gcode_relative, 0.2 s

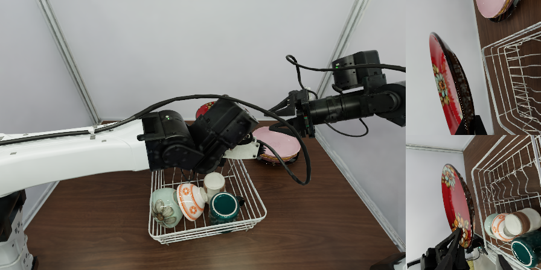R 302 -173 311, 32 83 -46, -12 -44 -89, 41. L 282 -38 281, 86 -23 -45, -42 17 -89, 6. Camera -87 5 582, 77 0 -63, 0 -100 0

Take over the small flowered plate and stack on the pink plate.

T1 G91 G1 X1.0 Y1.0 Z-0.1 A0.0 B0.0 C0.2 S44.3
T2 G91 G1 X0.0 Y0.0 Z0.0 A0.0 B0.0 C0.0 S0.0
